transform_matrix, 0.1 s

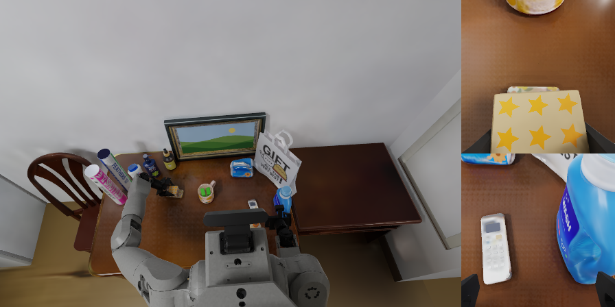R 359 -239 177, 78 1 -63, 0 -100 -2, 89. L 604 347 56, -13 -74 -66, -98 17 1, 54. Camera -86 16 1476, 55 -3 -83, -8 -100 -2
right matrix: 0.630 -0.003 0.776 0.359 -0.020 -1.000 0.012 -0.239 0.776 -0.023 -0.630 0.177; gripper: 0.089
left matrix: -0.111 -0.985 -0.134 0.604 -0.652 0.175 -0.738 0.347 0.750 0.005 -0.662 0.056; gripper: 0.054

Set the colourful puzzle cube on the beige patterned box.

left matrix: -0.114 -0.985 -0.127 0.609 -0.655 0.170 -0.737 0.350 0.747 -0.001 -0.664 0.059; gripper: 0.075
